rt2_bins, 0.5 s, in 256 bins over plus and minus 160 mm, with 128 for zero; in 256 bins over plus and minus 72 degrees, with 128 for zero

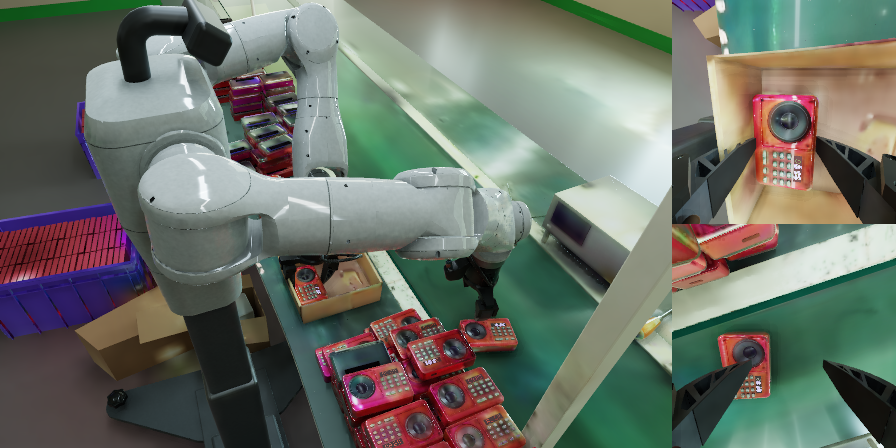R 534 -137 67, 6 6 -100, 30 95 8, 89. L 209 75 34, -15 0 -99, 99 0 -15, 78. Camera -1 -632 878, 28 69 -67, 93 -37 0

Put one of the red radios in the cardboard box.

0 127 86 124 105 124 126 1 128 128 180 128 128 128 34
